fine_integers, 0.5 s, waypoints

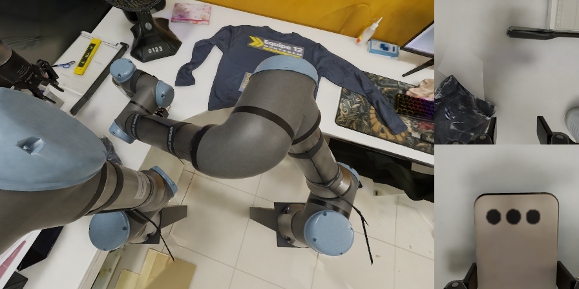R 453 298 13, 0 0 -100, -34 -94 0, 79. L 415 569 238, 0 0 -100, 94 -34 0, 46. Camera 73 1 759, 31 1 -95, 2 -100 -1
45303,29769,1257,30918,-5420,38,7935,41476,56910,23850,25721,17973,-17,4563

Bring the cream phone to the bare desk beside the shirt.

45297,29823,61,30947,-5424,61,3911,41471,56904,23860,25704,17997,-14,4643
